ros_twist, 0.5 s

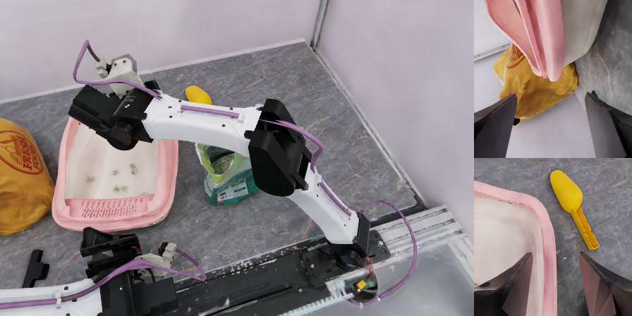R 413 29 189, 86 -31 -40, -20 -93 29, 52. L 164 216 101, 93 10 -36, -37 12 -92, 70. Camera -119 -2 745, 52 -16 -84, -30 -95 0

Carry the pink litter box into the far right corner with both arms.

right_twist: {linear: {x: 0.046, y: -0.020, z: -0.070}, angular: {x: 0.00, y: 0.00, z: 0.00}}
right_gripper: {position: 0.053}
left_twist: {linear: {x: 0.057, y: 0.009, z: -0.025}, angular: {x: -0.01, y: 0.01, z: 0.00}}
left_gripper: {position: 0.070}
